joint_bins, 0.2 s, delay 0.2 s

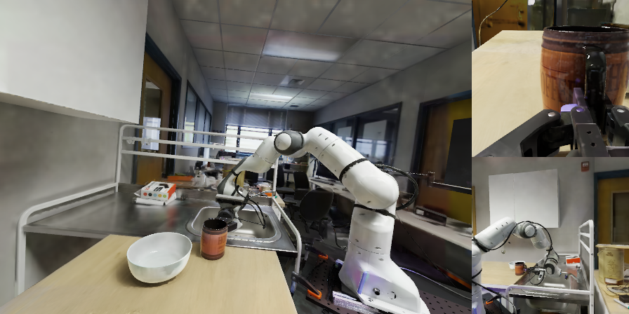R joints -10 53 5 -98 60 76 27, 479 203 51, -43 90 1, 90 43 0, 14. Camera 90 731 383, 54 -84 -5, -83 -54 9

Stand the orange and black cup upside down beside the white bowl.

128 127 128 128 128 128 128 0
